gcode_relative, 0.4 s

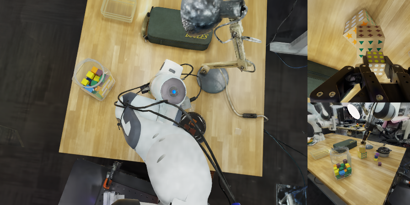R 567 81 169, 27 22 -94, -61 79 2, 30. Camera 311 3 1109, 19 6 -98, 31 -95 0

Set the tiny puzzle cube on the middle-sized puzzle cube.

G91 G1 X0.3 Y0.0 Z0.4 A0.0 B-0.1 C0.0 S0.0
